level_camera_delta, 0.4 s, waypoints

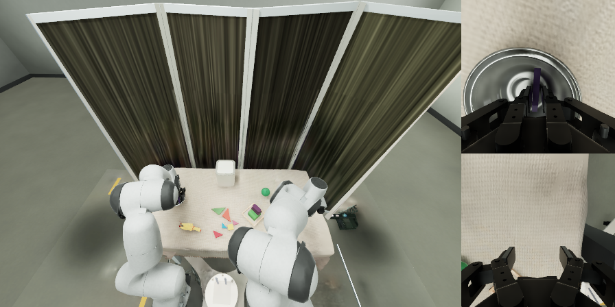R 375 954 428, -1 100 0, -5 0 -100, 61. L -377 1115 639, 0 100 0, 94 0 35, 15. Camera 1147, 0 72 69, 100 0 0

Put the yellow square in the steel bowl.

R500500500 L487488495500500500501
